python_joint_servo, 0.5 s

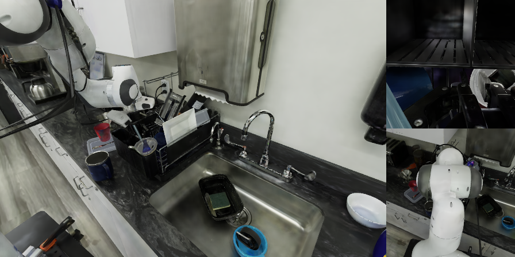R joints -6 22 19 -122 -17 144 37, 568 130 100, 4 -5 -100, 19 98 -4, 20. Camera 71 -457 597, 73 46 -51, 52 -85 -2
arm.servo_j([-0.098, 0.382, 0.338, -2.130, -0.303, 2.505, 0.641])
arm.gripper.move(0.020)

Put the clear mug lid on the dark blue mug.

arm.servo_j([-0.080, 0.401, 0.318, -2.119, -0.309, 2.532, 0.646])
